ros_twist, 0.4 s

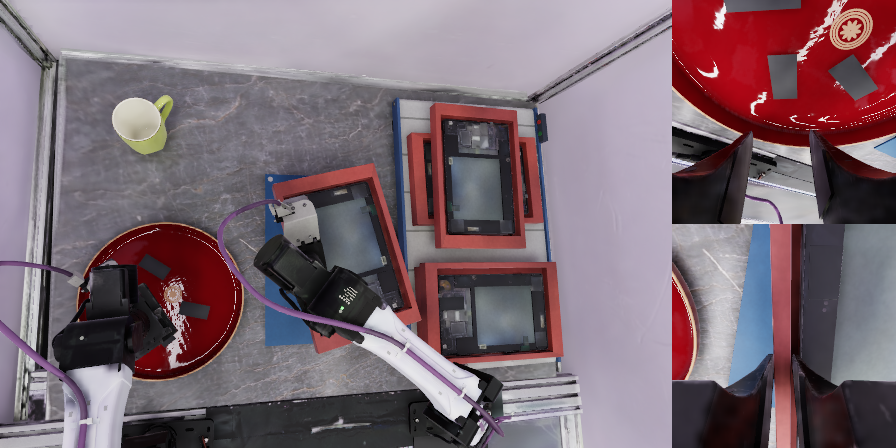R 334 61 134, 44 6 -90, 26 -96 6, 13. L 207 313 84, 1 3 -100, 57 -82 -1, 44. Camera 307 171 900, 13 -23 -96, -1 -97 23

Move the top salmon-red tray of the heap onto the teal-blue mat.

right_twist: {linear: {x: 0.014, y: 0.031, z: -0.117}, angular: {x: 0.00, y: 0.02, z: -0.26}}
right_gripper: {position: 0.000}
left_twist: {linear: {x: 0.000, y: 0.000, z: 0.000}, angular: {x: 0.00, y: 0.00, z: 0.00}}
left_gripper: {position: 0.044}
